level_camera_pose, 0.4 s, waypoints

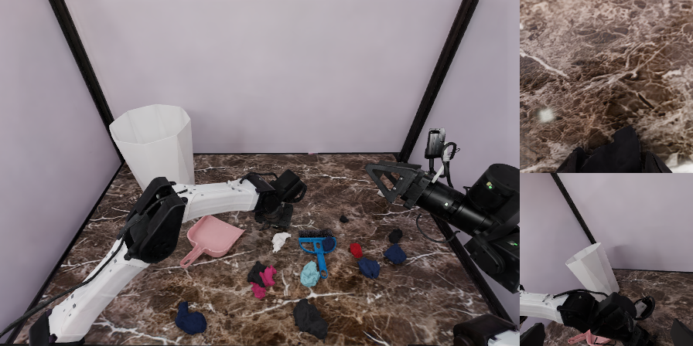R 233 346 417, -72 -9 69, 58 47 67, 95. L 44 662 551, 14 87 48, 96 0 -27, 49. Camera 676, -1 65 76, 100 1 0
R558587354428491569558547567095 L511666388514587548596500473049

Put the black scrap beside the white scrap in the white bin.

L510667387513587547596501472036
